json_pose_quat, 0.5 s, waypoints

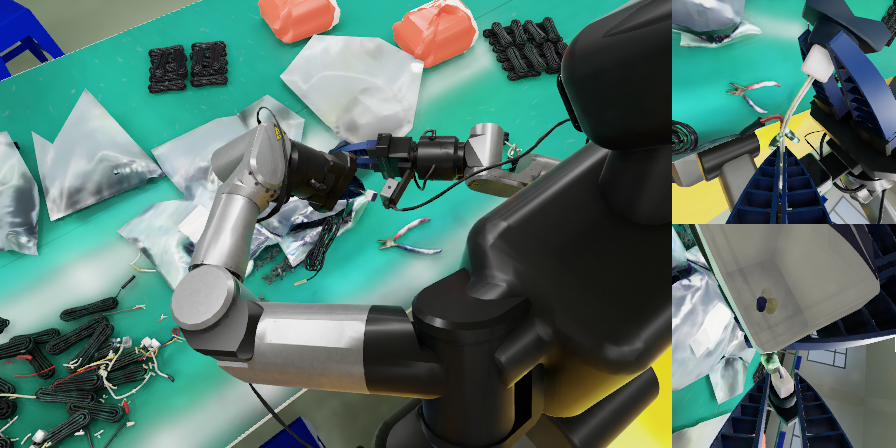R 456 29 232, 71 66 -24, 9 25 96, 24. L 360 53 236, -17 -67 -72, 20 -74 64, 2. Camera -10 383 963, 40 -29 -87, -59 -81 0
{"right": {"position": [0.456, 0.029, 0.232], "rotation": [0.282, 0.268, 0.740, 0.549], "gripper": 0.024}, "left": {"position": [0.360, 0.053, 0.236], "rotation": [0.354, 0.926, 0.062, -0.118], "gripper": 0.002}}

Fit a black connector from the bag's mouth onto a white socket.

{"right": {"position": [0.444, 0.038, 0.230], "rotation": [0.271, 0.265, 0.741, 0.554], "gripper": 0.000}, "left": {"position": [0.372, 0.052, 0.241], "rotation": [0.358, 0.926, 0.068, -0.099], "gripper": 0.000}}
